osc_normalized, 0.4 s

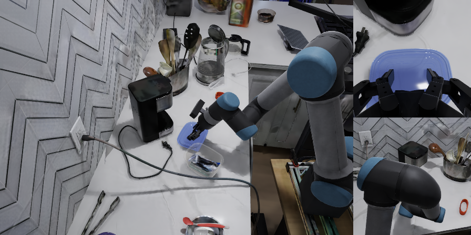R 575 -156 26, 48 -14 -87, -27 -96 0, 60. Camera 500 686 976, 12 -69 -71, -99 -17 -1

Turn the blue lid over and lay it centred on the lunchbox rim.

[-0.003, -0.004, -0.015, -0.001, 0.000, 0.014, -0.42]
